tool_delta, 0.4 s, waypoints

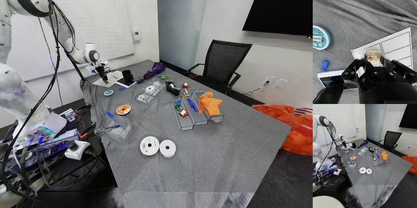R -547 510 926, -2 100 -2, -69 0 72, 52. Camera 535, -4 67 74, 100 6 0

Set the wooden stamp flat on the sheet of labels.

R498502501501496500459
